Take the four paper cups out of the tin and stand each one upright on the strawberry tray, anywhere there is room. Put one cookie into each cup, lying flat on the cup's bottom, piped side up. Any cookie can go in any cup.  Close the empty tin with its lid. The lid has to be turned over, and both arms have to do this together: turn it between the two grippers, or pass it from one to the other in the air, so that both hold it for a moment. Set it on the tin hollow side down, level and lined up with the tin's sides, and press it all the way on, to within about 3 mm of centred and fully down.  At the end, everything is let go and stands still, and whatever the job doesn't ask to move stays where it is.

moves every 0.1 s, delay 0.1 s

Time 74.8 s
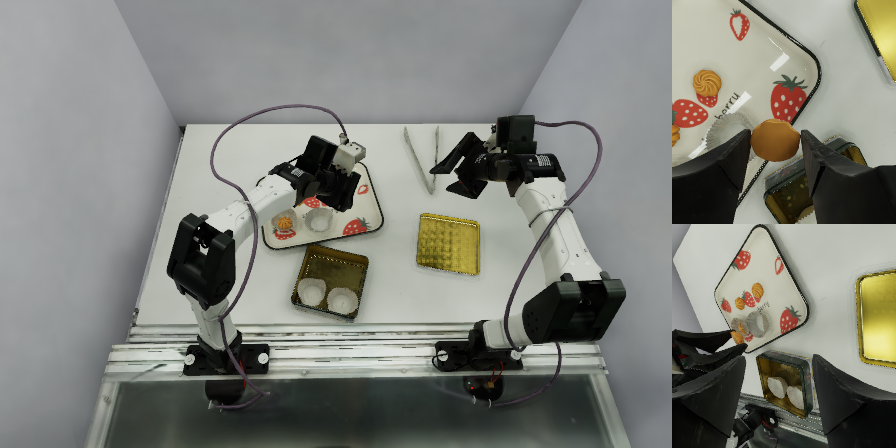C560 R560674385462571559570564469060 L504700387555571544574484434042

R453493493487487526500 L505472499510500469490
R453492493487487526500 L505471498510500469490
R454491493487487527500 L505470497510500469490
R455490495488487527500 L504471497511500469490
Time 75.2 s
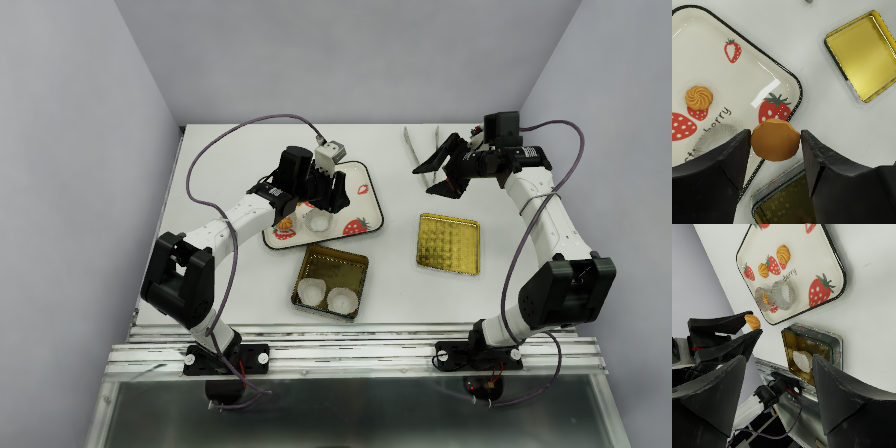C560 R548675385442567546559574466060 L503694385569551551570471434042

R456488496489487527500 L502469496511500469490
R456487497490487527500 L501466496512500469490
R456486497490487527500 L500462495512500469490
R457486497489487527500 L499459494513500469490
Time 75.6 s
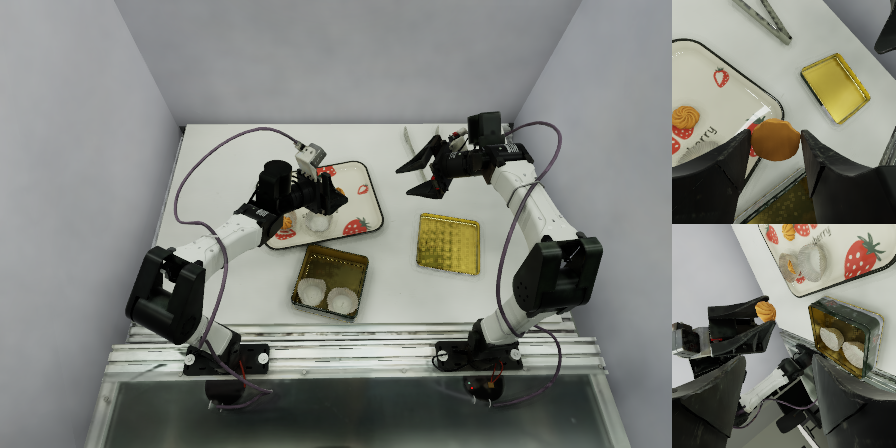C560 R539676384427559533547580463060 L502689383577530556564461434042

R458488496488486527500 L497459493513500469490
R459490495488486527500 L496459492513500470490
R459491493488486526500 L495461491513500471490
R461492492488487524500 L494463491512500474490
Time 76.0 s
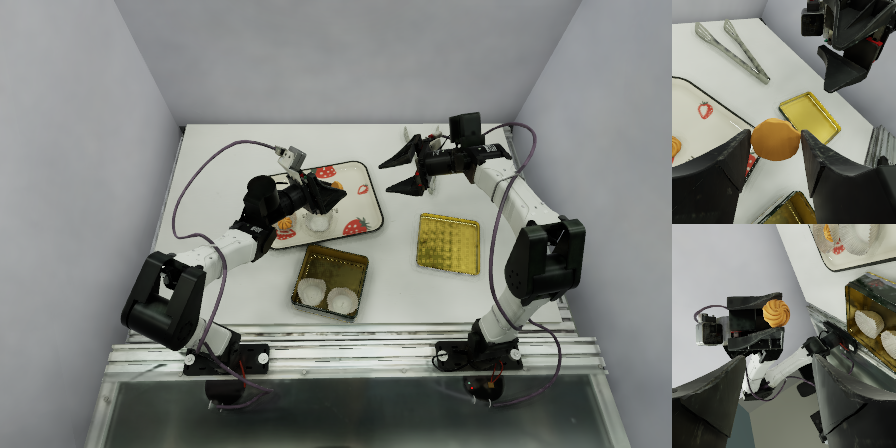C560 R526674385411542519531585458060 L501678382580500560552451430042

R466491492490489521500 L494470492510500478490
R472491493493491517500 L495483495506500485490
R478492493495493512500 L497496498503500491490
R482493494496494509500 L498507501500500496490
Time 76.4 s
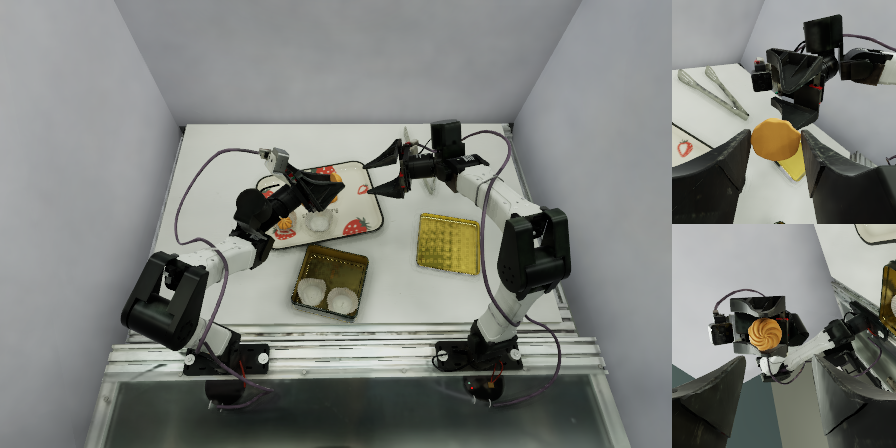C560 R516673384405529510521586454060 L500667379578478558542450424042

R485496493496495507500 L499514502
R487500493495495505500 L499518503496499500490
R488504493495496504500 L499519503496499500490
R488504493495496503500 L499518503496499501490
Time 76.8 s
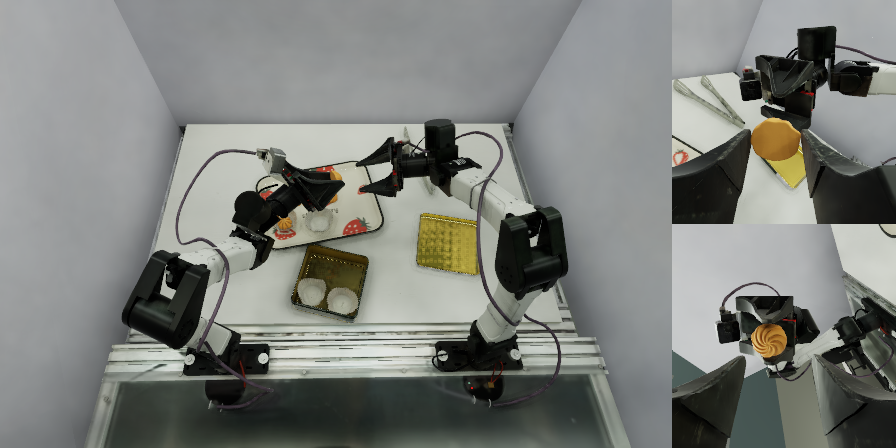C560 R511671384403523509517587454060 L500666379578474557540450423042

R488505493495496503500 L499511503
R491505494496496502500 L499502502
R494506495496497502500 L499497501
R497507495496497501500 L499498501
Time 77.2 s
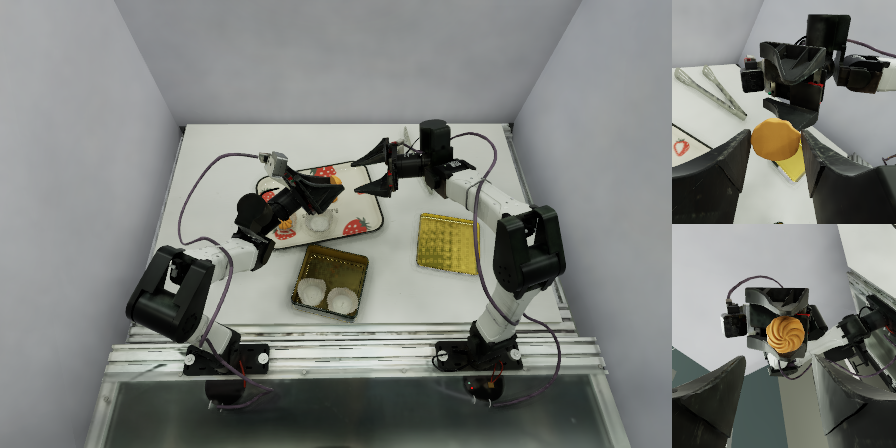C560 R509670383402521507515587453060 L499670379578476558540448424042

R498506495496497501500
R498506495496497501500
R498506495496497501500
R498506495496497501500
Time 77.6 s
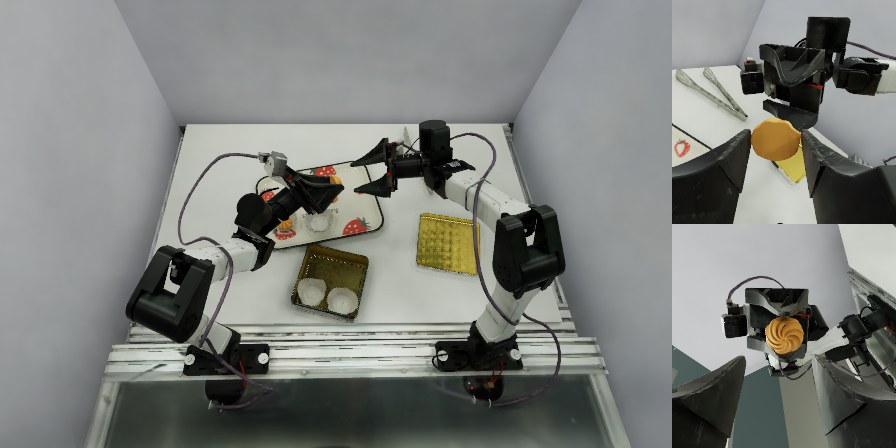C560 R509671383402521507515587453060 L499669379578476558541448425042

R498504495497497501500
R499501496
R500499498
hold
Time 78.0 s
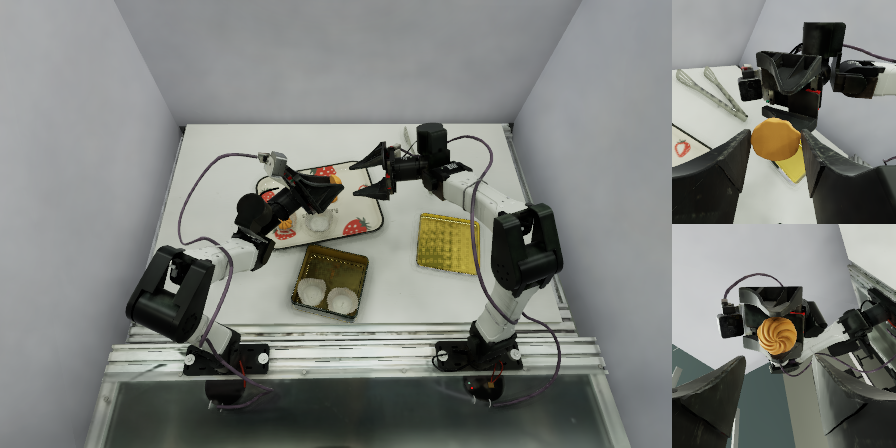C560 R508672382402520504516585450060 L499669379577476558541448425042

hold
hold
hold
R490500499
R483500498
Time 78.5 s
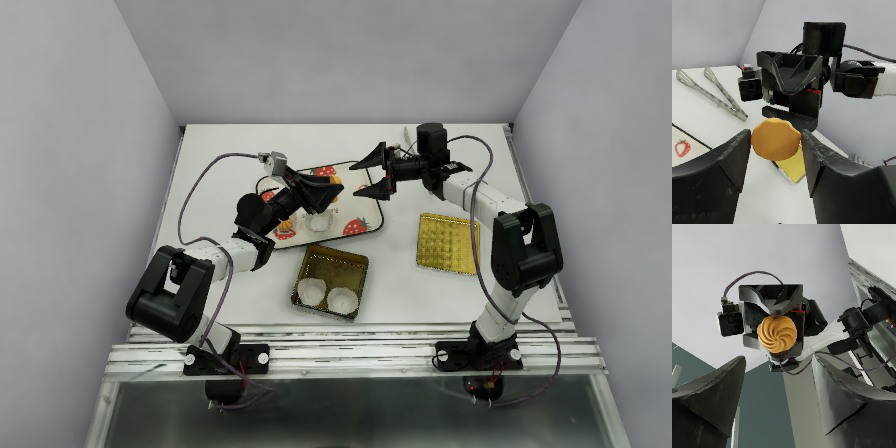C560 R508672381402520503516585450060 L499669379577476558541448425042

R479500497
R480501499
R484502504500504498500
R487503506500505498500
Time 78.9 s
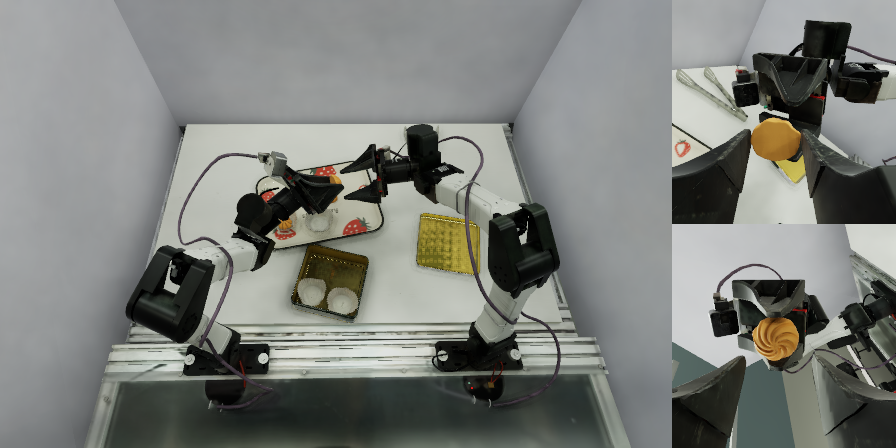C560 R502671378402519499516586451060 L499669379577476558541448425042

R489503507500505498500
R490502507501505499500
R490501507501505499500
R490501507501504499500
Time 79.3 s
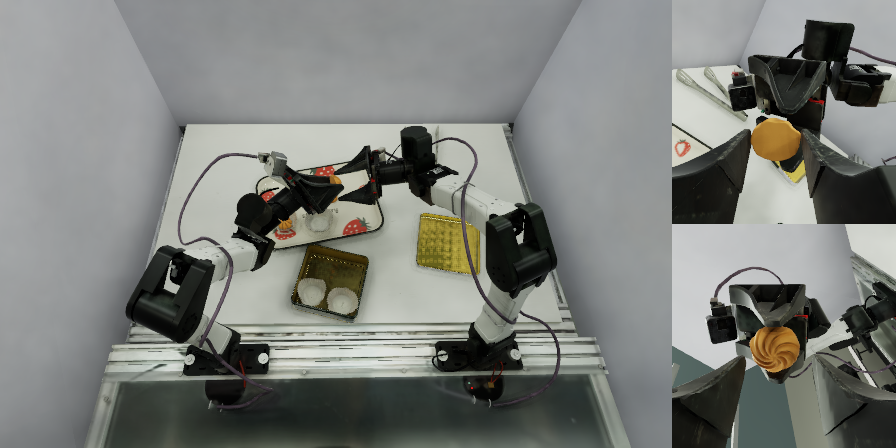C560 R499671378402519500517585450060 L499669379578476559541448425042

R490501506501504499500
R493502507501504499500
R496500507502504499500
R498499508502504499500
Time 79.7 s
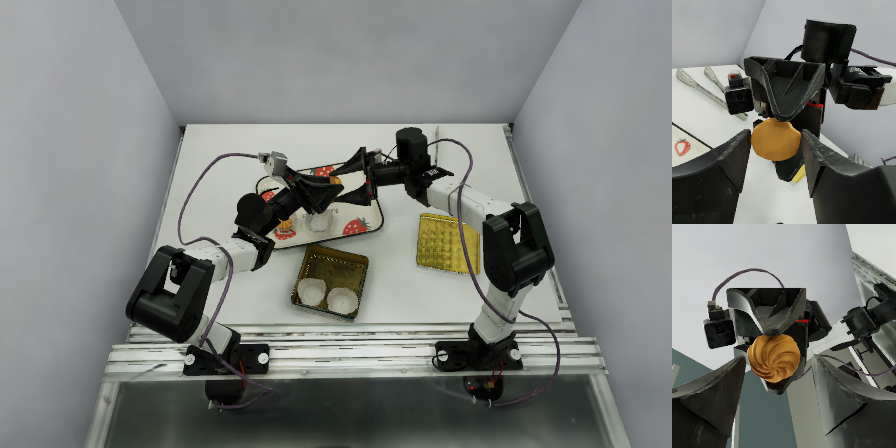C560 R497672377402519500517585450060 L499670379578476559541448425042

R498499507502504499500
R498499507502504499500
R498499507501504499500
R499499506501503499500
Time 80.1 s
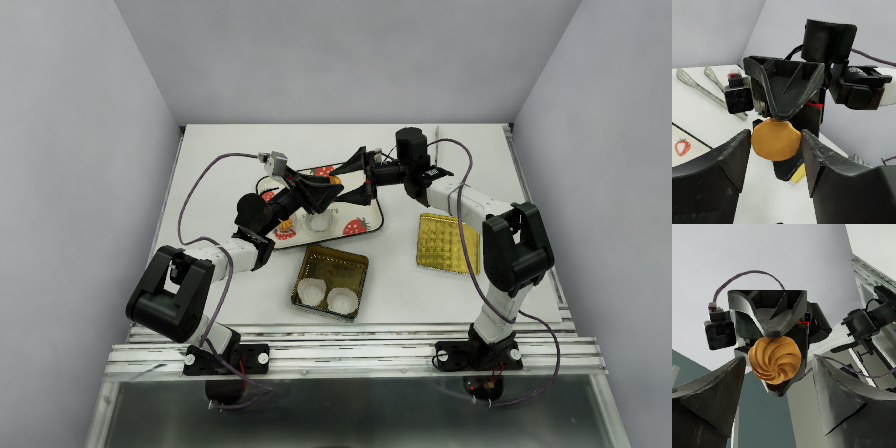C560 R496672378402520501516585450060 L499670379578476559541448425042

R499498504
R499498503
R499497502
R499497501
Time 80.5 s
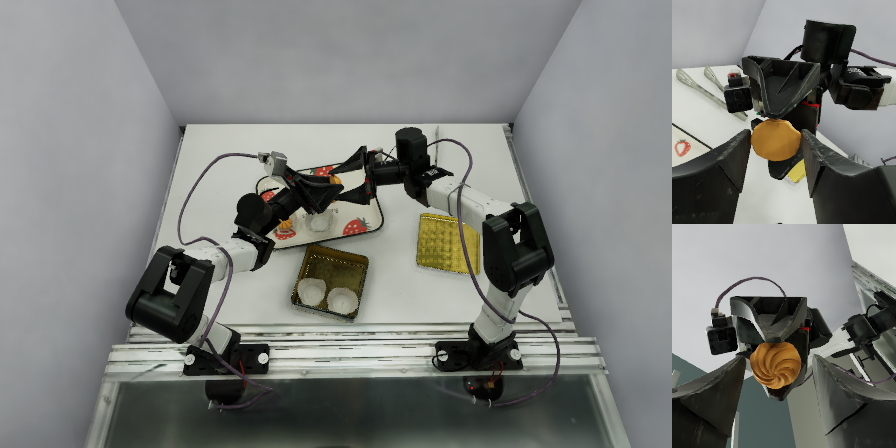C560 R496673379402521504516585450060 L499669379578476559541448425042

R500498500
hold
hold
hold
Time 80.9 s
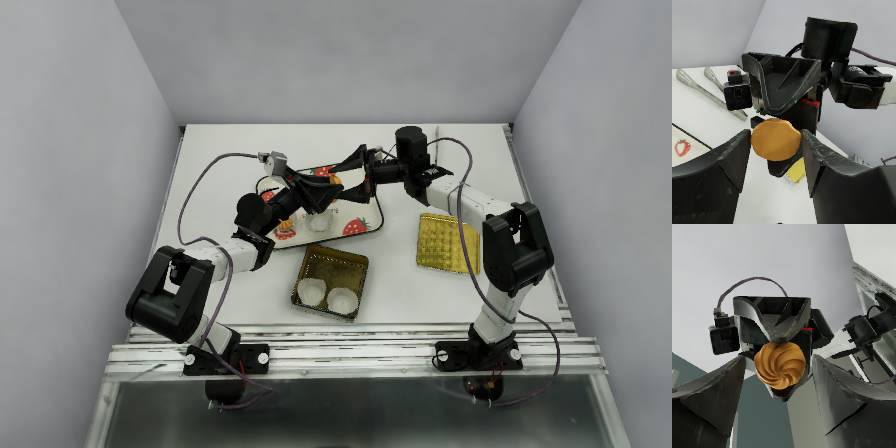C560 R496672379402520504516586451060 L499669379578476559541448425042

R500500499500500500468
R500500499500500500468
R500500499500500500477
R500500499500500500487
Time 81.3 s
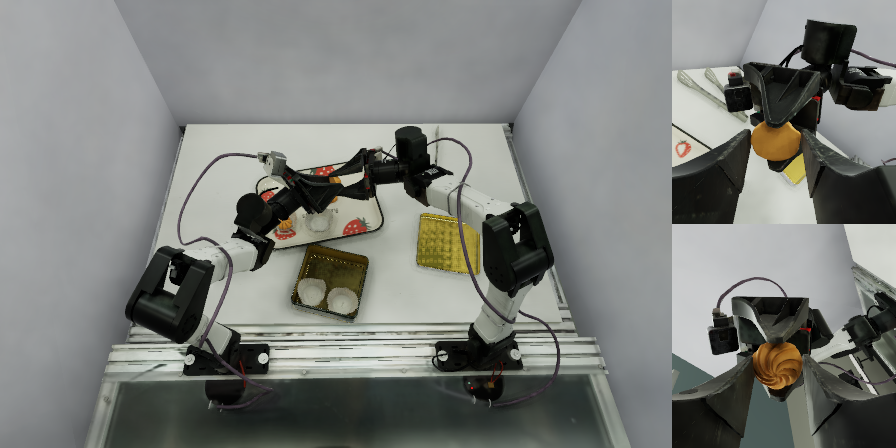C560 R496672379402520504516585451042 L499669380577476559541448425042

R501500499500500500487
R501500500500500500487
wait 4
L501501499500501500521
L501501500500501500521
L500501500500500500518
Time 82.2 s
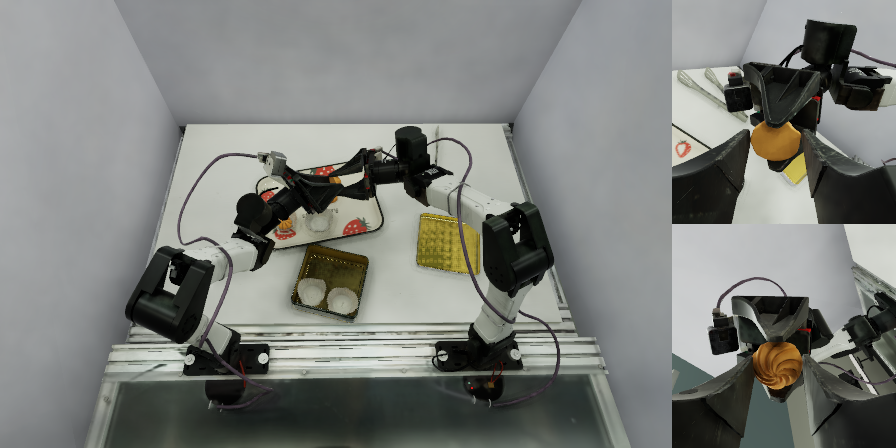C560 R496672379402520504516585451042 L499669379577476559541448425052

hold
hold
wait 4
L487503494
L475504487499499501500
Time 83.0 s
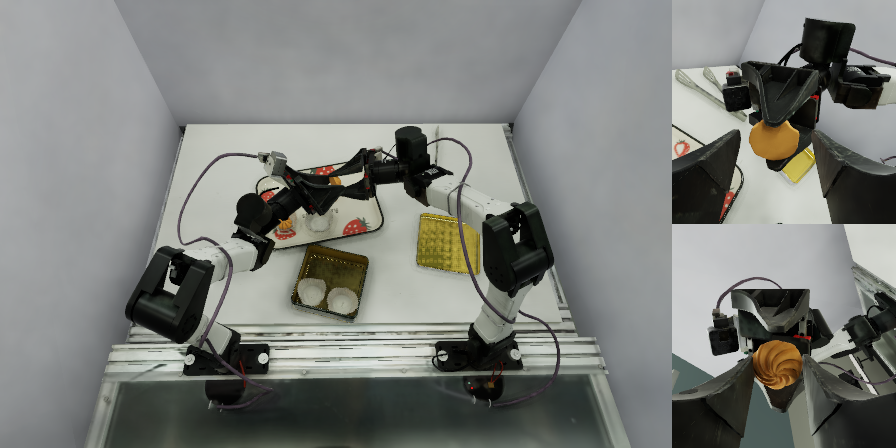C560 R496672379402520504516585451042 L499669379578476558541448425062

R509503502502499498490 L462510487495497506500
R518506504504498495490 L458510487492497510500
R515513506509496489490 L463515494488496514500
R510516508513495485490 L469529500482496518500
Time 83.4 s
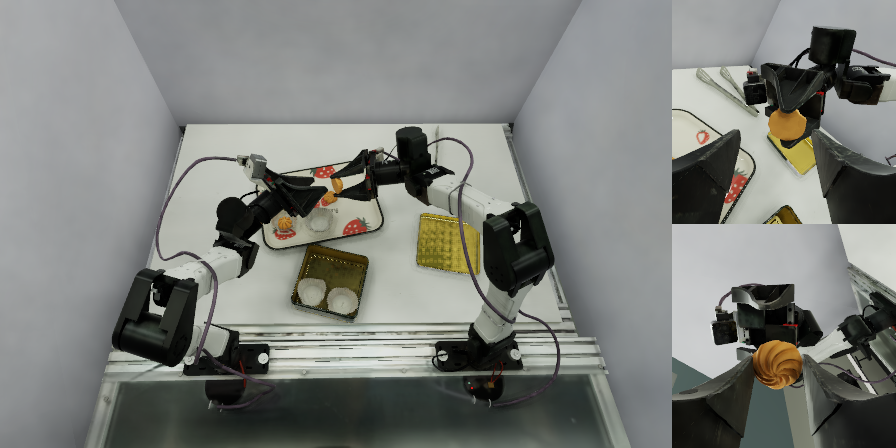C560 R497673379403522504518585450042 L489668378575478563546449427062

R500522506516493481490 L474540505478495521500
R495535504516494478490 L474539509477495522500
R493544503515494476490 L472533508479494522500
R492545501515494475490 L471531506480495522500
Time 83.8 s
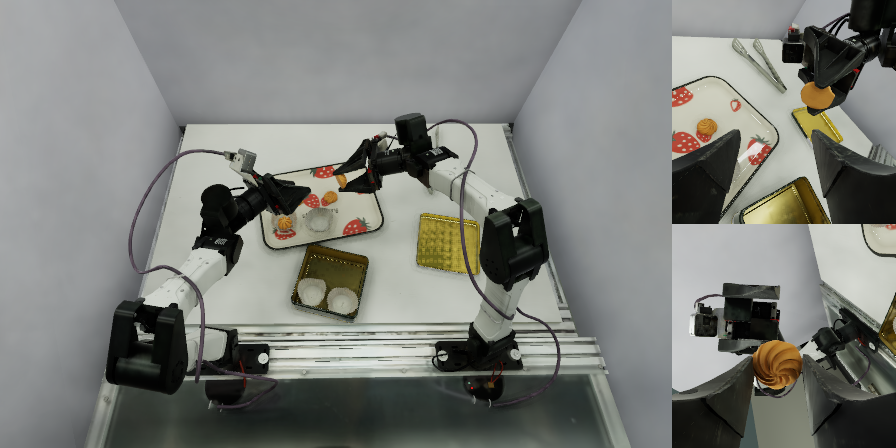C560 R499675383407536504532588466042 L477674380570502571561447442062

R492541503516494475490 L470531504480494522500
R494537505518495475490 L469531503480494522500
R495534506519495475490 L468532504480493522500
R495532507519495475490 L466534505479493522500
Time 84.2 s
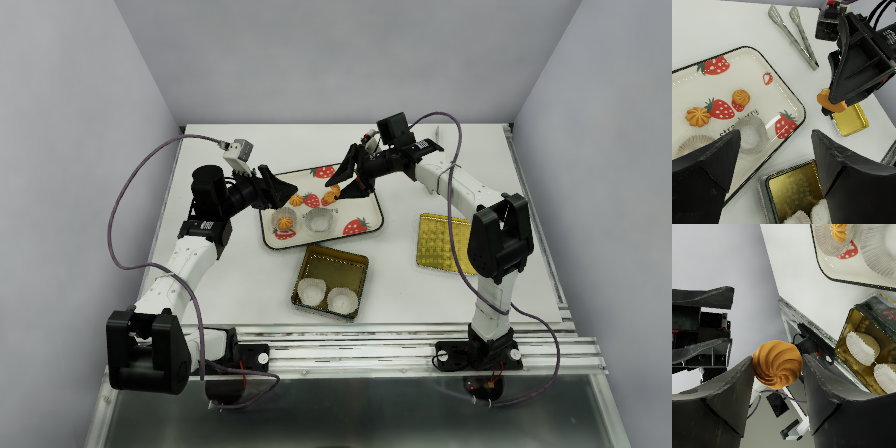C560 R496684383414551505550584479042 L469677383564523574572450453062

R495530508519495475490 L465536505479492522500
R496530509519495476490 L464534504479492522500
R497529509519495476490 L464531503480492522500
R497528510519496476490 L463528503481492523500
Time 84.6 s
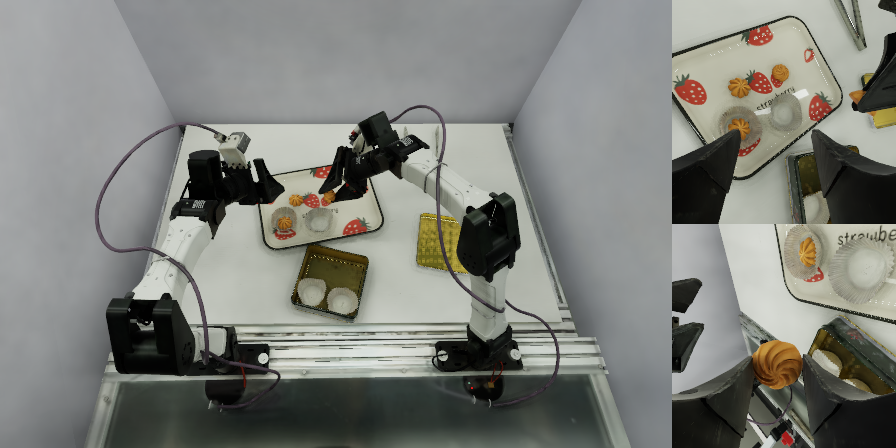C560 R492690384426566512566575497042 L459684386550546573585457468062

R496527511520496476490 L463528503481492522500
R496526512521496476490 L462528502480492522500
R496527513520496475490 L462528502480492522500
R497527515520497475490 L462528501480492522500
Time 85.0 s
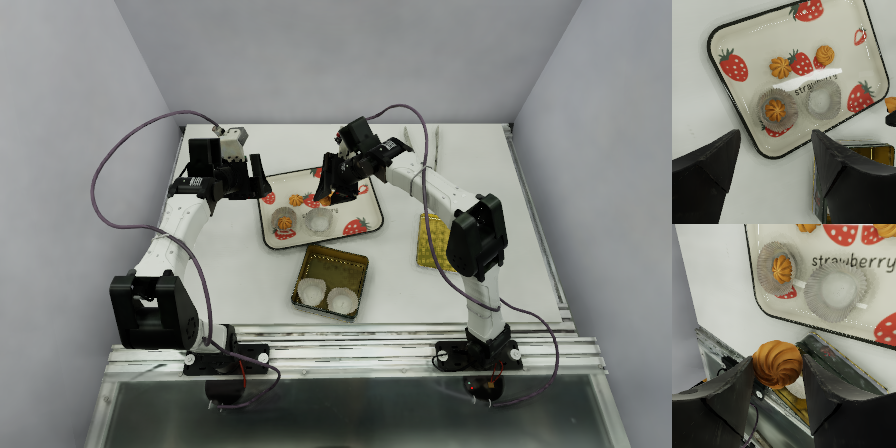C560 R489697385441577522580558515042 L448690389531568567595472484062

R497531516520497475490 L472522498484495516500
R499535516519497474490 L482515494489497511500
R499536516517497475490 L490508493493499506500
R499533516516498477490 L494503494496500504500
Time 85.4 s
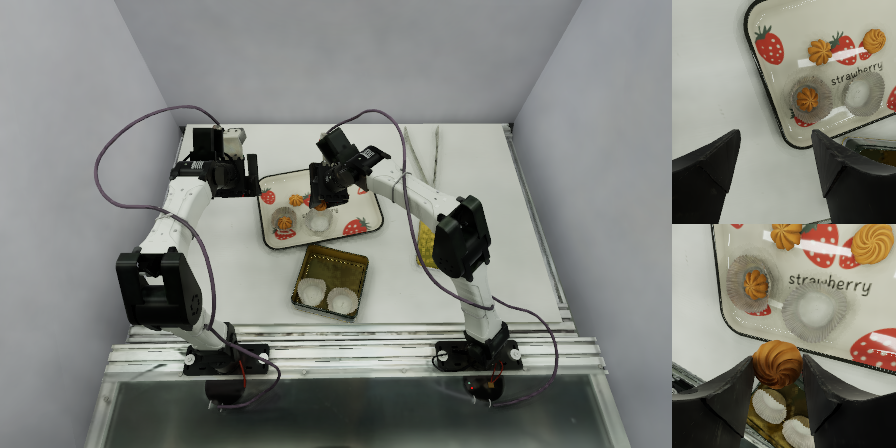C560 R486706387456584532589537527042 L441696390518580558598483493062

R501528514514498480490 L497501497498501503500
R504517512511499485490 L498501498
R503512513510499488490
R503509513510500489490
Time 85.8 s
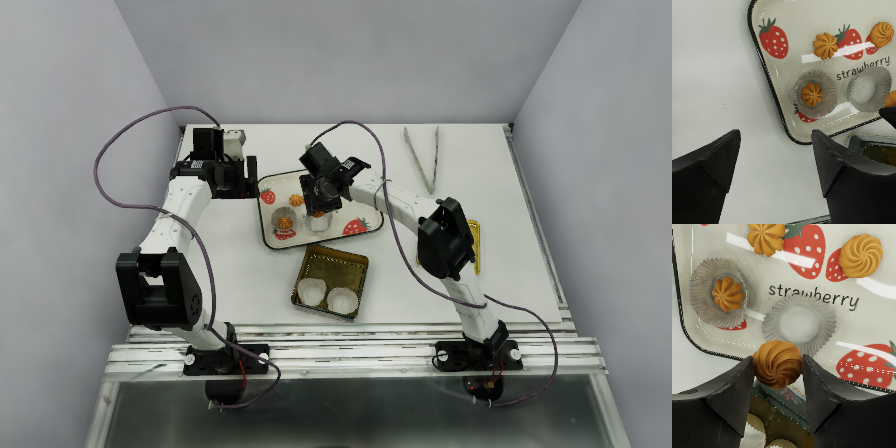C560 R485715388468587539592519533042 L440696389516581557599485493062

R502510511509500489490
R500512508508499490490
R499512507507499490490
R500511508507499491490
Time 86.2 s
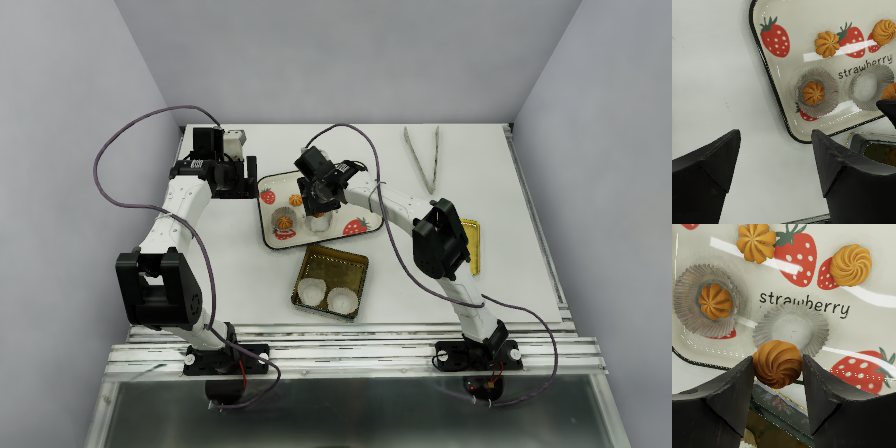C560 R485718389474586543593511535042 L440696389516581556599486493062

R500510509508500491490
R501508508507500492490
R501505508506500494490
R500503508505500496490
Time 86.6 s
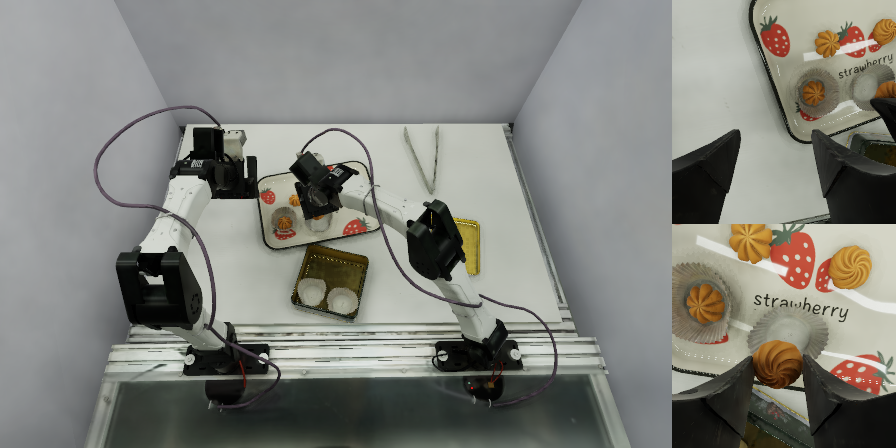C560 R485720389478587545593505536042 L440696389516581556599486493062

R500500508505501497490
R500500508505501497490
R500500508505501497490
R500500508504501497490
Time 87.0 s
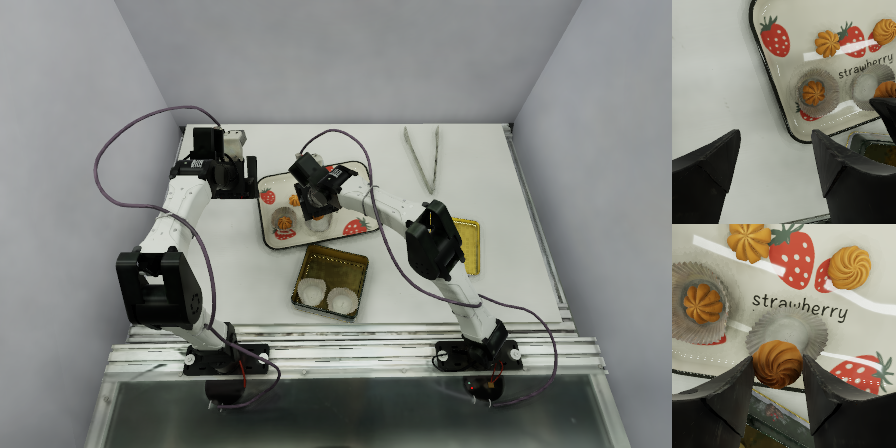C560 R485721390479586546593503537042 L440696389516581556599486493062

R499500506504500498490
R500501504
hold
hold
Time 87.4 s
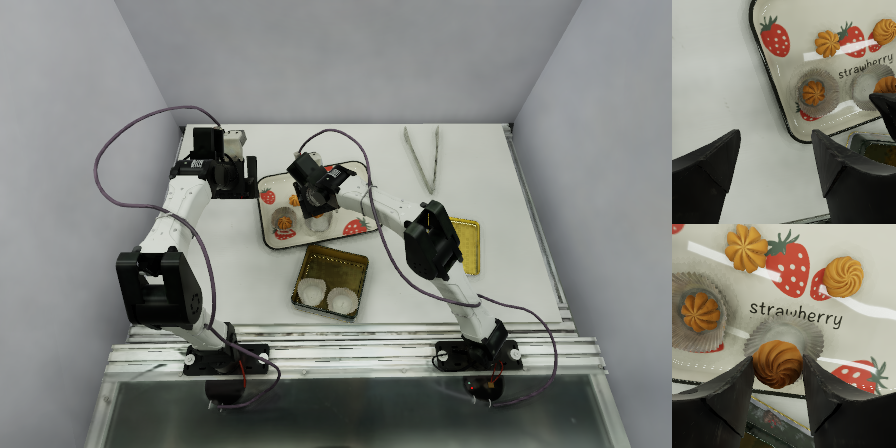C560 R484720392480585549593501536042 L440696389516581556599486493062

R501502499
R501502498
R501502498
R501502498
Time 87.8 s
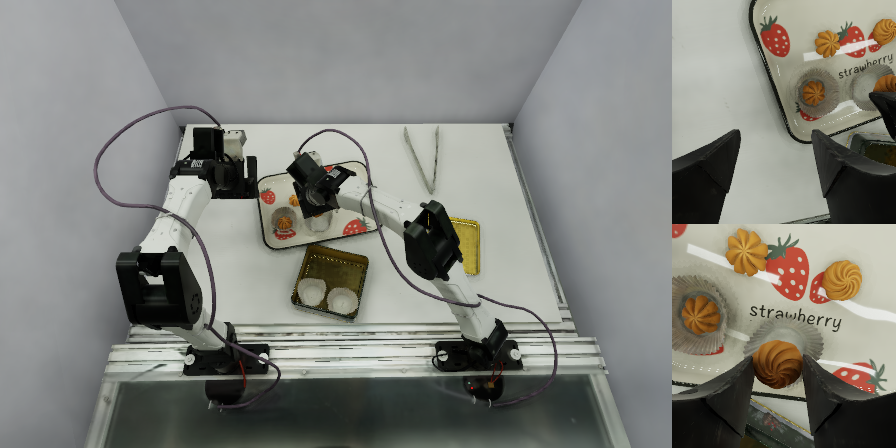C560 R484720392480585550593500537042 L440696389516581556599486493062

R501501498
hold
hold
R499497500
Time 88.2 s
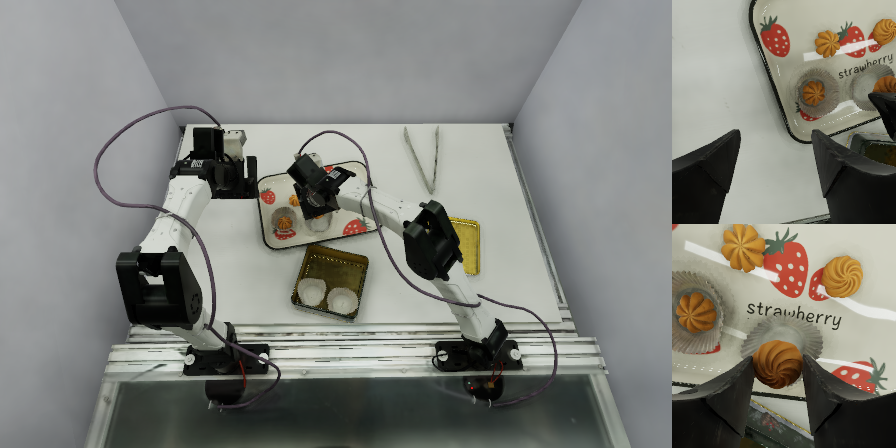C560 R485722392481585549593500537042 L440696389516581556599486493062

R499497500
R499497500
R499497500
R499497500
R499497500
R499497500
R499497500
R500506499
R501512499
R502517498
R501510499
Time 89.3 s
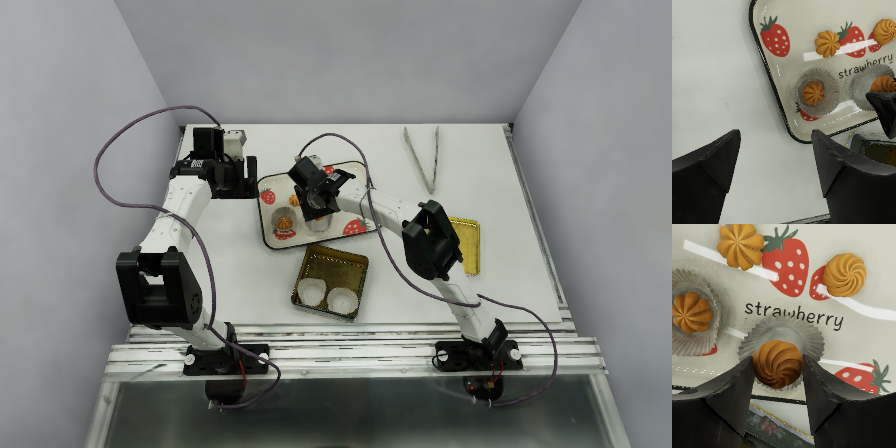C560 R486725391482586548593499537042 L440696389516581556599486493062

R498505501
R497502503501500503490
R497504502
R498505501
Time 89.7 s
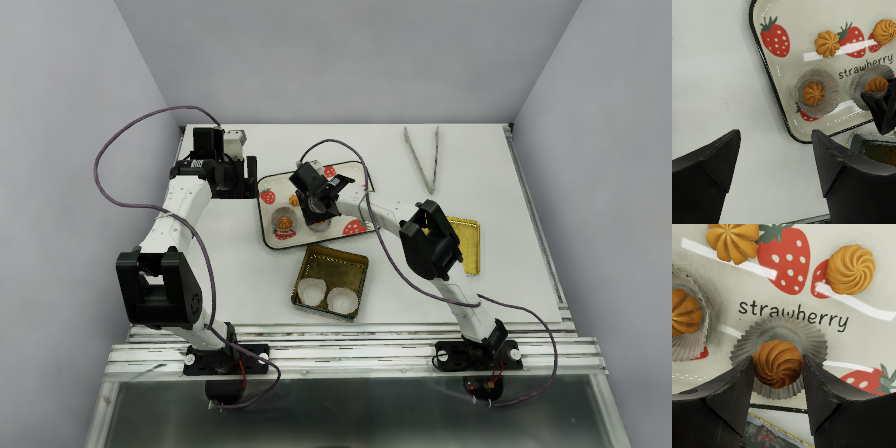C560 R486728391482586548593499537042 L440696389516581556599486493062

R499507500
R500510500
R500509499
R499505500
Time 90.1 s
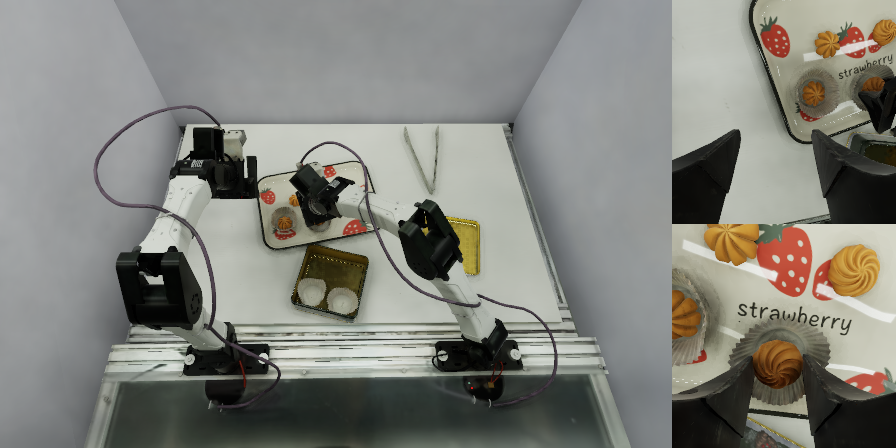C560 R486730391481585549593499537042 L440696389516581556599486493062

R499504500
R500504500
R500504499
R501504499
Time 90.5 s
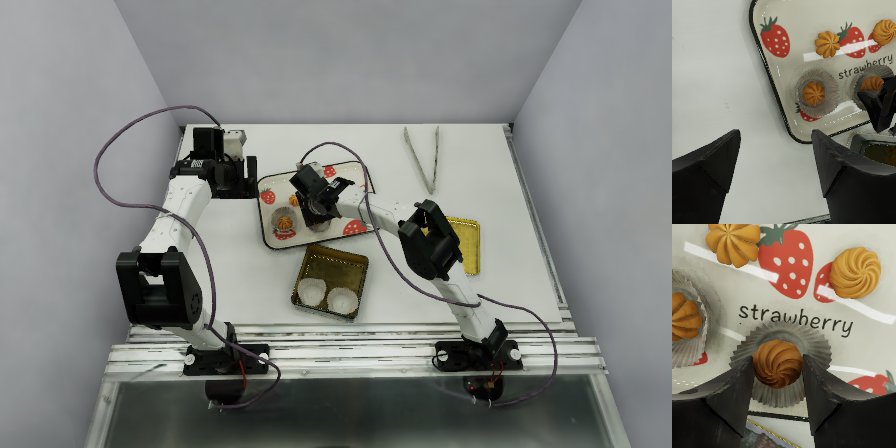C560 R485730391481585549593500537042 L440696389516581556599486493062

R501504499
R501504499
R501502500
hold
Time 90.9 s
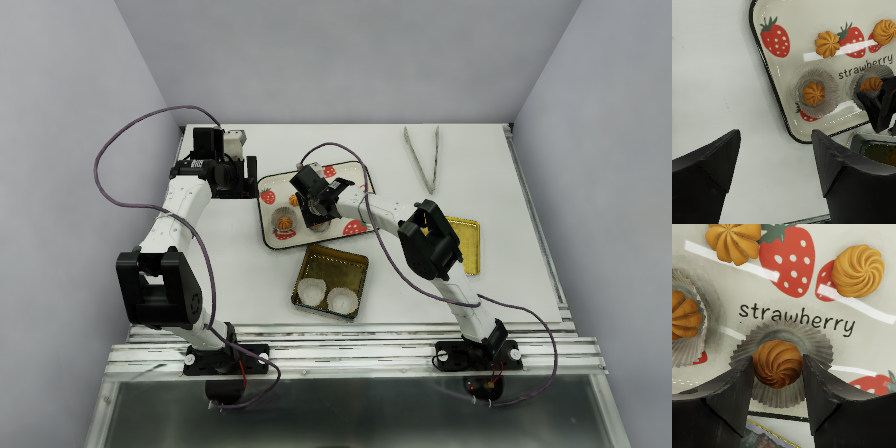C560 R485730391480585549593500537042 L440696389516581556599486493062

hold
hold
R500501500500500500514
hold
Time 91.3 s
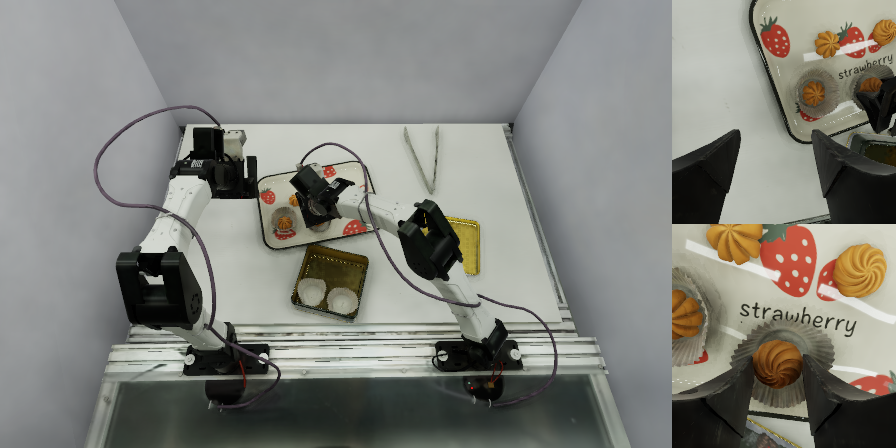C560 R485731391480585548593501537042 L440696389516581556599486493062

hold
R500501500500500499492
R501501500500501499492
R501501500500500499493
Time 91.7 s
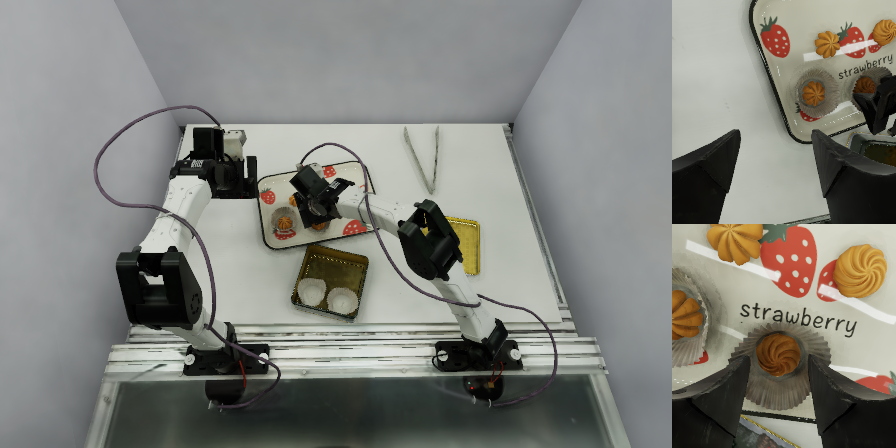C560 R485731391480585549593501537049 L440696389516581556599486493062

hold
hold
hold
R500500500
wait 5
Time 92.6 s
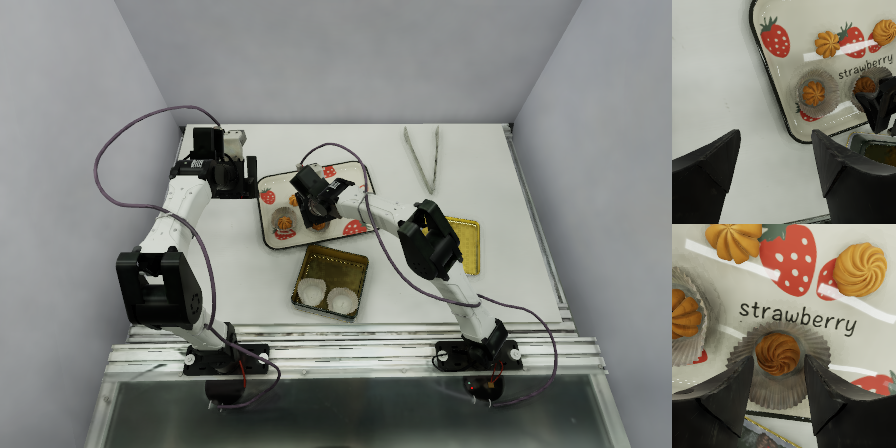C560 R485731391480585548593500537046 L440696389516581556599486493062

R499499501
R499498501
hold
R500477502502500503500
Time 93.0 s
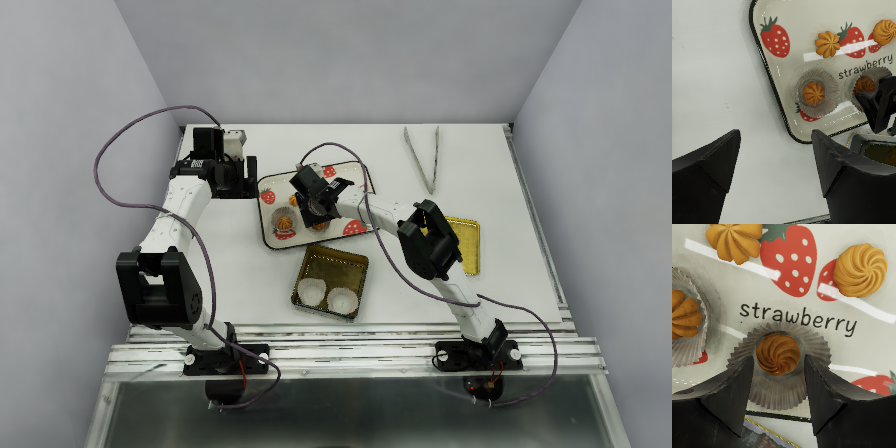C560 R485731391480585548593500537046 L440696389516581556599486493062

R500455503504500504500
R501436497503499506500
R500418490503498508500
R501427489503499508500
